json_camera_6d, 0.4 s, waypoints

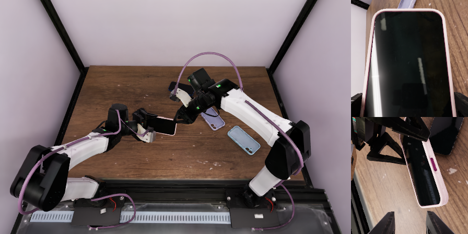R 8 6 763, -63 40 66, 43 -53 73, 25. L -94 33 845, 77 -9 63, -15 94 31, 75. Camera 845, 1 -54 -84
{"right": {"position": [0.008, 0.006, 0.763], "rotation": [-0.649, -0.743, -0.163, 0.427, -0.533, 0.730], "gripper": 0.025}, "left": {"position": [-0.094, 0.033, 0.845], "rotation": [0.623, 0.335, -0.707, -0.147, 0.938, 0.315], "gripper": 0.075}}

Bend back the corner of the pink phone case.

{"right": {"position": [0.007, 0.018, 0.776], "rotation": [-0.683, -0.716, -0.143, 0.448, -0.566, 0.692], "gripper": 0.026}, "left": {"position": [-0.095, 0.034, 0.846], "rotation": [0.627, 0.331, -0.705, -0.149, 0.939, 0.309], "gripper": 0.058}}
